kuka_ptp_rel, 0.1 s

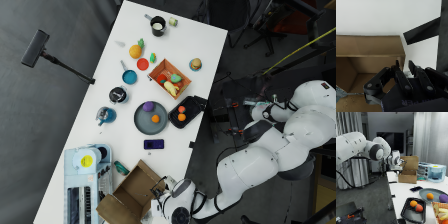R joints 14 65 18 -58 -16 143 -9, 787 374 107, 31 24 -92, -63 78 -1, 32. Camera 668 -52 886, -2 -10 -99, -98 18 0

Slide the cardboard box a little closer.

PTP_REL {A1 0.16, A2 0.02, A3 -0.16, A4 0.25, A5 0.14, A6 -0.32, A7 0.02}
GRIP(12.2)
